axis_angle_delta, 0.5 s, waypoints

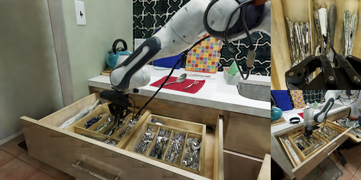R 734 60 -145, 10 13 -99, 95 29 13, 17. Camera 140 527 298, 66 -67 -34, -71 -71 0

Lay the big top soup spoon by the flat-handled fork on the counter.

position: 1.3 0.1 -1.4; rotation: 0.06 -0.99 0.15 1.6; gripper: 1.8
